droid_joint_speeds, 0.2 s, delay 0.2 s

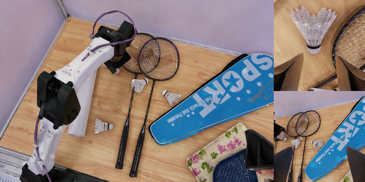R joints 14 42 65 -33 4 22, 256 -243 381, 97 16 -17, 9 -93 -36, 87. L joints -16 141 130 -67 -22 -74, 509 199 55, 27 32 -91, 86 -51 8, 52. Camera 145 6 745, 36 10 -93, 28 -96 0

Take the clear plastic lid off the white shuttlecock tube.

[0.00, 0.00, 0.00, 0.00, 0.00, 0.00, 0.00, 0.01, 0.03, -0.06, 0.09, -0.02, 0.02, 0.40]
